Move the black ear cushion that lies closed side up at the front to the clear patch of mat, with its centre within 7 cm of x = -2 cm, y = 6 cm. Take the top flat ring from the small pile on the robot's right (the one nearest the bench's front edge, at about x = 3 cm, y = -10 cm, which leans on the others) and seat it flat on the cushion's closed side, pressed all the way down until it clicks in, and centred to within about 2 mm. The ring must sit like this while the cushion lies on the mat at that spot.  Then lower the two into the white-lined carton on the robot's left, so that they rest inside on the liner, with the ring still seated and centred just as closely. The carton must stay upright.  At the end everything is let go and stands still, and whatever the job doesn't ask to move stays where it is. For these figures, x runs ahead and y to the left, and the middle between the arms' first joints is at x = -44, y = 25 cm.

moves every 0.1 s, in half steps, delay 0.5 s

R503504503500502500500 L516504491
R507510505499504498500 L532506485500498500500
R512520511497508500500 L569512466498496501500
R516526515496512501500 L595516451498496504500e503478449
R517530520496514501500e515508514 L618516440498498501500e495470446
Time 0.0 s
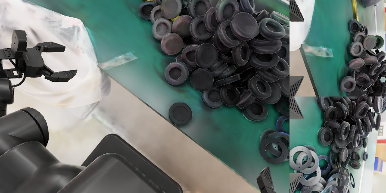C573 R606661241529557577594499465108e525649144 L436669338571559538550496413108e394645232

R517530522497514500500e513506512 L617524433497498503500
R516534518496514501500 L619522433497496503500
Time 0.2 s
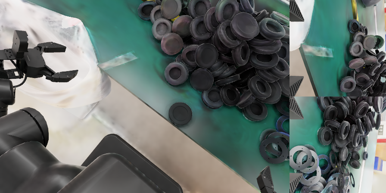C573 R606661241531557576593499464108e525650145 L438669337571559538550496414108e395646231

R517534520496514501500 L624518435497496503500e500486479
R518532521496514501500 L625516433497498500500e490490495
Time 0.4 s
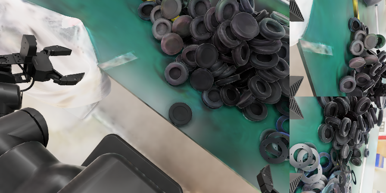C573 R608664242534558574592498460108e526650146 L445671335569560540553497415108e397645227

R516532521496514501500 L625518431496500501500
R517530522497514500500e511508522 L624518432497498503500
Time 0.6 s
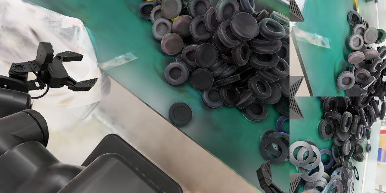C573 R610666244538559571589497455108e527651148 L456673329567561542554498416108e397643222

R517532522497512500500e513506521 L631512434497500500500
R520532517496512501500 L631512431496500498500e527538537
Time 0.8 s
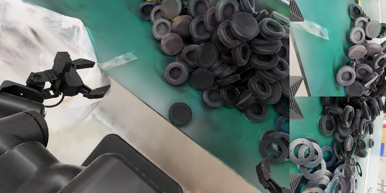C573 R612670245542560568587496450108e528652150 L467675324564563544557498418108e398642218

R518530521496514501500 L629514435499498498500e540542540
R517530522497514500500 L625518433498498501500
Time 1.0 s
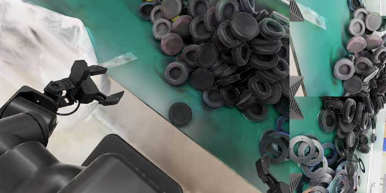C573 R614673247546562564584495445108e528654153 L479678318562564545559499419108e398641218

R517532522497514500500e511506528 L625518433497498503500
R517532520496514501500e515504524 L625514436497498500500
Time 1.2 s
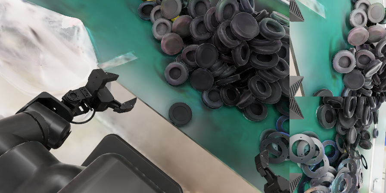C573 R616676249549562561581494441108e529655156 L490680313560566546561500421108e400643219

R519528518496512501500 L618514440497498500500e570532532
R514520517497510500500 L587512456
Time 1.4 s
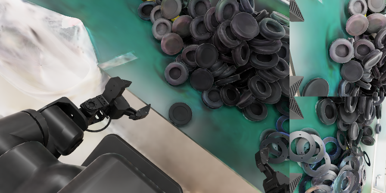C573 R619680250552563557577493437108e529655159 L502682307559566547563499422108e404647222

R508514512500506500500 L555506478501500502500
R504506507e514498495 L528502489
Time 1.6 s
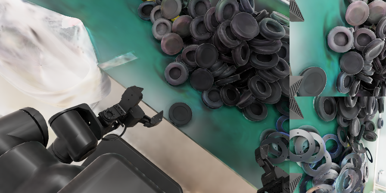C573 R621683252555564553574492433108e529656163 L513684301557567548564501423108e410651224

Re515498490 L512498495
R503500497
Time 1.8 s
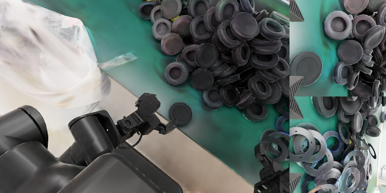C573 R623686253558565549570491429108e530657165 L525686295555568548566500425108e418654225

hold
hold
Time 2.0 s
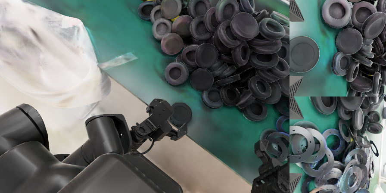C573 R624688255559565547568491427108e531657168 L533687291555569548566500425108e423657229

hold
R503510500495502504500 L504506502
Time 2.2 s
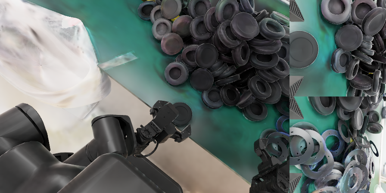C573 R624688256559565547568491427108e531657168 L535688290555569548566500425108e424657230

R505520503491502508500 L507514505498500501500
R511530509488502513500 L511530506495500507500e512510529
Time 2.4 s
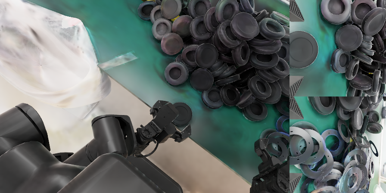C573 R624688256559565547568491427108e532657168 L535688290555569548566500425108e424657230

R515538514485502519500e562496547 L512540514495500507500e519514537
R515532514488502513500e556494531 L509538519
R519522507494500505500 L506532513498500504500
R508518503 L502522506
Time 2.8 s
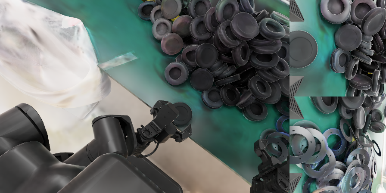C573 R624690255559568545567490427108e533657169 L536688290555569548566500425108e425658230

R504512505 L501512504e489506533
R501504507500500500460 L500506503500500500460e483506539
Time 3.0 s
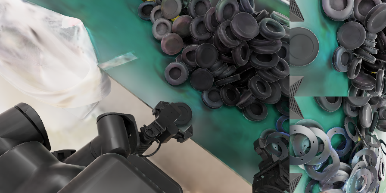C573 R625694256554573541567491427108e537657173 L537691290554571546566499425108e426658233

R498502504500500500460 L498506510504500502460
R500498503500500500460e515496487 L500502503500500500460
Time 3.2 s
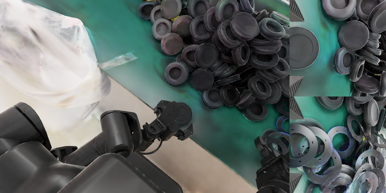C573 R626697257552577538567490427108e542657176 L538695292553571546566500425108e427659235

R500502500500500500460e515496487 L499502498500500500460
R503500497499500498460 L498502501500500500460
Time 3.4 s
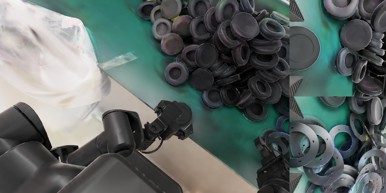C573 R627699257551577537567490427108e543657176 L539696292552572545566499425108e427660236

R497502500500500500460 L498502501500500500460
R496502501 L497502500500500500460
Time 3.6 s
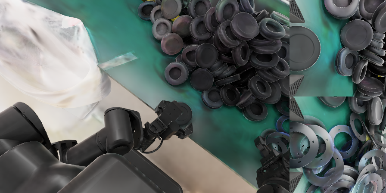C573 R627699257551577537567490427099e543657176 L539697293552572546566500425098e426660240

hold
hold
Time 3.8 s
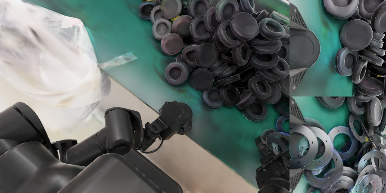C573 R627699258551577537567491427094e544656175 L539697293552572546566500425082e426660240

hold
hold
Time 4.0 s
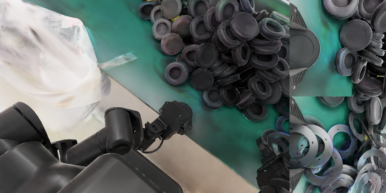C573 R628699257552577537567490427094e545656175 L539697293552572546566500425082e425660240

R499492498 L499492496
R497486497 L501482492
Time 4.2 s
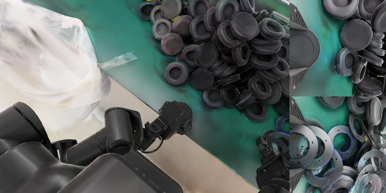C573 R627699257551577537567491427094e545656175 L539697293553572546566500425082e425660240

R493468498 L517460480
R494450500e515496505 L532442467500502500490e541506507
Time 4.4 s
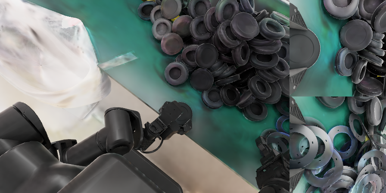C573 R627699257551577537567491427094e545656174 L539697293553572546566500425082e425660240

R491448502501492502490e533492495 L557444461500514497490e550510533
R492454494497484503490 L573458468503524497490
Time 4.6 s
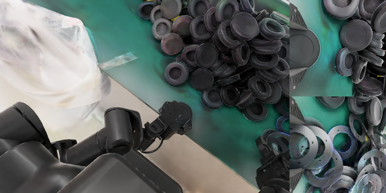C573 R627699257551577537567490427094e545656174 L538697293552572546566500425082e425660240

R488466492495476504490 L586478470502532499490
R485474495495468504490 L591490471500538497490
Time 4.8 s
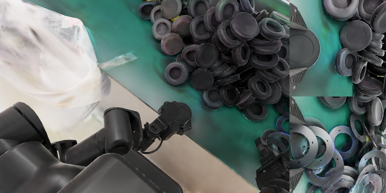C573 R626698256551578536568490427094e545656174 L538695292551572546566501425082e426660240

R487482488491466505490 L589496478502538499490e555498606
R484486485490466506490 L587498478503540500490e556488616
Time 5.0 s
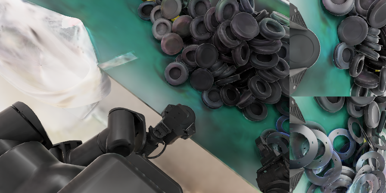C573 R624694257550578537569491428094e546656175 L542690287552573544564500424082e430661240

R484486488490464506490 L589498483504538499490
R482486489492464507490 L589498481503538500490
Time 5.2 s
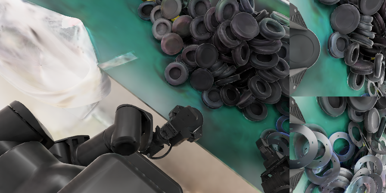C573 R622691256545580540574491433094e551654173 L549687284557573539557500418082e436661245

R481486490492464507490e579410442 L575516480503532500490
R478490487491464505490e579396447 L563528485504522499490e539466575
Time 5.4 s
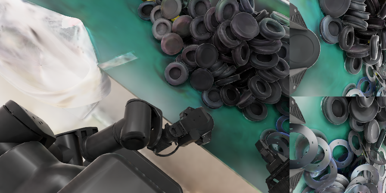C573 R620689256538582544582492443094e558651168 L558687280562572530544499410082e442662253

R483492483488466505490 L537546484503512503490e518478548
R480492486490466506490 L519548494
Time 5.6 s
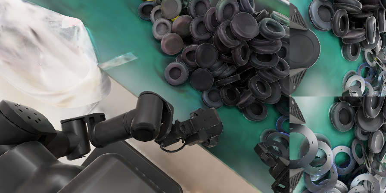C573 R617688255529584545589494454094e566645162 L567687277566572521531499405082e447660264

R489490494495474504490e539426484 L509534495
R496492495496484501490e528444489 L503518497
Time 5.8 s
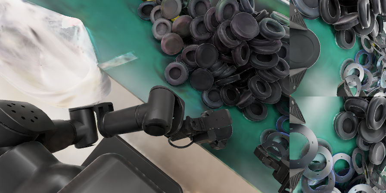C573 R615686254521586547594496467094e573637156 L575688274568572512518499402082e453658273

R496498495497492500490 L503504500502500499527e497494518
R500496503 L500500500502500499527e497492524
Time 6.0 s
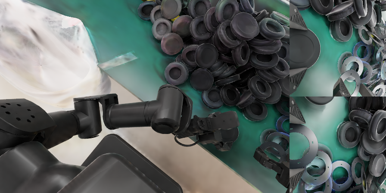C573 R612685253512588546598497479094e581627151 L581691272569572508512499401082e456655278

L500500503502502499524
R498496501 L503498500500502500513
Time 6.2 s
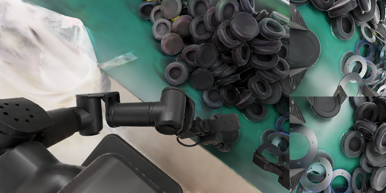C573 R610685252505589545600500490094e585620149 L582696272569572507511500401082e457654280

R500496503
R498496504 L503494500
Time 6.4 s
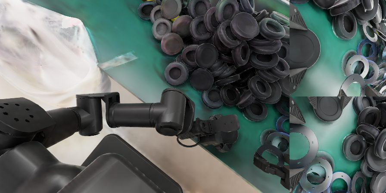C573 R609684251502590544600500495094e588615148 L582697272569572507511500401082e457654281

R500496503 L501496502
hold
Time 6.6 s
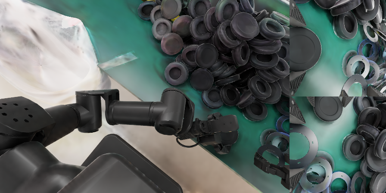C573 R610684251502590544600500495094e588614148 L582697272569572507511500401099e456653283

hold
hold
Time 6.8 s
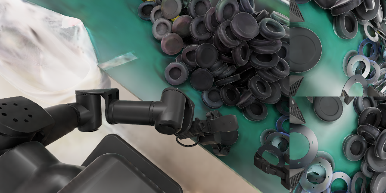C573 R609684251502590543600500495094e588614148 L582698272568572507510500401107e456653283

hold
hold
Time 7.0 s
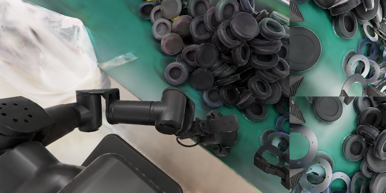C573 R609684251502590544600500496094e588614148 L582697272569572507510500401108e456653283

L496492498
L493482498
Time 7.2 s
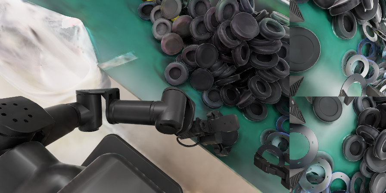C573 R609684251502590544600500496094e588614148 L582697272569572507510500401108e456653283

R493502504498498501490 L482464500
R485502507500494500490 L467454502
R460504521500484500490e509490511 L443456507500498500500
R438506530500474500490e513492518 L423466512500498503500e446502520
R424506537500468500490 L404478515500500506500e431500528
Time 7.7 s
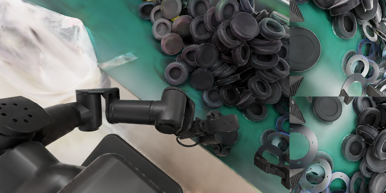C573 R609684251502590544600500496094e588614148 L582696272569572507510500401108e456653283

R419508541500466500490 L398482520500500506500
R416508544500466500490 L401486517500500506500
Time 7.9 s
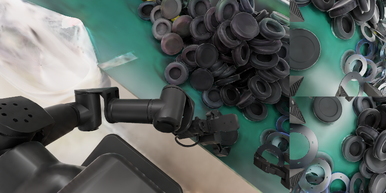C573 R609684252502590544600500497094e589614149 L579692272568573507510500401108e455653284

R421506543500466500490 L405488516
R440504531500476500490 L431490512500498503500e437484525
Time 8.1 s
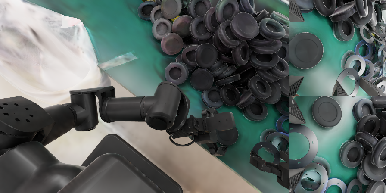C573 R604684254499590544600500503094e589613150 L573688272568573507511500401108e451654285

R462502523500484500490 L453494510e457480530
R482502510500492500490 L480496507
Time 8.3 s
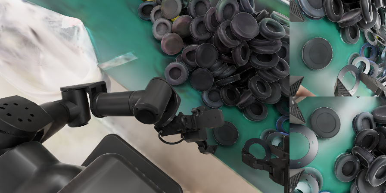C573 R597685258494590543599500515094e590614152 L563686274566575507510500401108e444654287

R494500502 L496498501
L502500499
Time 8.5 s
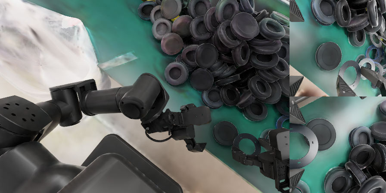C573 R588686262488590542596500527094e591615156 L553685275565576507510500401108e436654288

hold
hold
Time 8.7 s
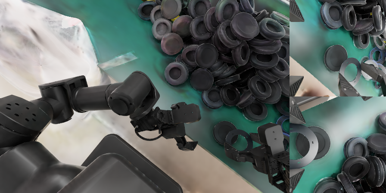C573 R583686265485590541594500534094e592616159 L546684276564576507511500401108e430652290

hold
R495504515500500500504
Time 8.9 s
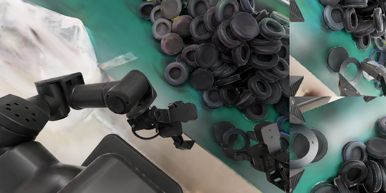C573 R581686266484590541593500536094e592617160 L545683277564577507511500401108e428651292

R490508528
R482514540
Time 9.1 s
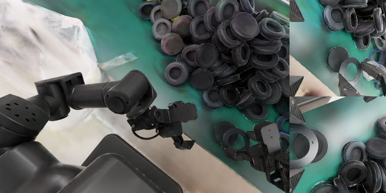C573 R581686266484590541593500536094e592616160 L545683277564577507511500401108e428651292

R481518545
R485526532
R493530514
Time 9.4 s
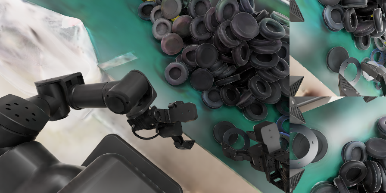C573 R581686266484590541593500536094e592617161 L545683277564577507511500401108e428651292

R498530501
R497528497
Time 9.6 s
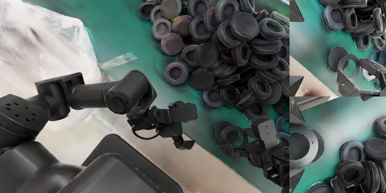C573 R580687269484590541593500536094e591619164 L545683277564576507511500401108e429651292

R497526497
R499526498
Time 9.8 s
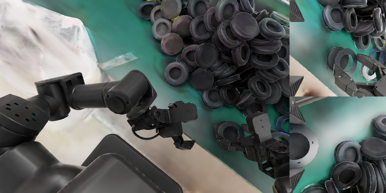C573 R578689273484590541593500536094e591622168 L545683277564576507511500401108e429651292

R499522498
R497518497
